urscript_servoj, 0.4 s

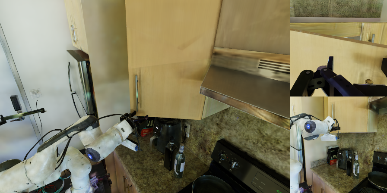R joints 23 -75 -41 -144 33 148 -72, 389 -158 612, 87 49 2, -49 87 -2, 80. Camera 78 -812 1056, 41 81 -42, 89 -46 0
servoj([0.3938, -1.3062, -0.7207, -2.5146, 0.5733, 2.5908, -1.2549])
rq_move(22)

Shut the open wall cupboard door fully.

servoj([0.4226, -1.2022, -0.5735, -2.5833, 0.6474, 2.8141, -1.1926])
rq_move(23)
